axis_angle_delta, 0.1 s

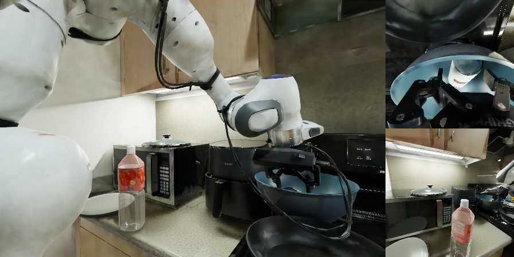R 592 -264 128, 40 -8 -91, 18 98 -1, 75. Camera -39 -291 316, 86 51 0, 51 -86 -1

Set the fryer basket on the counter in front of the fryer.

position: -0.2 0.2 0.1; rotation: 0.73 -0.09 0.67 0.4; gripper: 7.5
